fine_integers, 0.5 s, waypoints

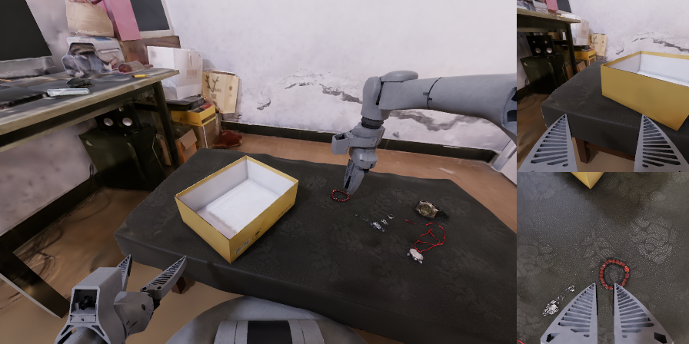R 613 -301 60, 1 0 -100, 100 -3 1, 27. L 323 265 74, 91 1 -41, 0 -100 -2, 119. Base. Camera 42 24 538, 81 0 -58, 0 -100 0
61302,-30073,6009,22508,21841,65,2719,32320,26536,7414,-26209,212,-17007,11930,0,0,0

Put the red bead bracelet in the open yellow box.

60715,-28774,3505,22534,21809,86,2760,32319,26536,7420,-26204,214,-17012,11917,-1,1,0
